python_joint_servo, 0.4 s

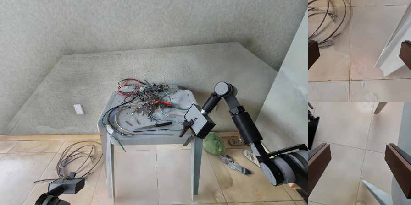R joints 162 -89 -111 -56 56 116 -66, 633 -138 66, -10 46 -88, 98 21 0, 51. L joints -81 -89 104 -100 15 45 -19, 635 455 -257, 74 -1 -67, -1 -100 0, 74. Torso joints 406. Base. Camera 125 1 590, 85 0 -53, 0 -100 -1
right.servo_j([2.823, -1.553, -1.931, -0.973, 0.969, 2.024, -1.155])
right.gripper.move(0.051)
left.servo_j([-1.416, -1.552, 1.818, -1.752, 0.263, 0.791, -0.331])
left.gripper.move(0.074)
torso.move(0.406)
base.move(0.000, 0.000, 0.000)

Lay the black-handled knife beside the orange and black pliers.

right.gripper.move(0.049)
base.move(0.018, 0.007, 0.000)
